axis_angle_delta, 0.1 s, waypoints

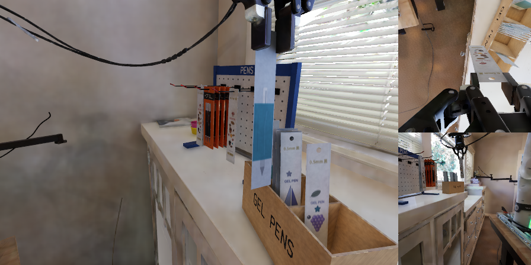R 396 -332 306, -9 -11 -99, 97 -23 -7, 33. Camera 163 -463 272, 66 70 -27, 73 -68 0

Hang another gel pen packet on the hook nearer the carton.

position: 0.8 4.6 -1.8; rotation: 0.04 -0.02 1.00 17.5; gripper: 1.9
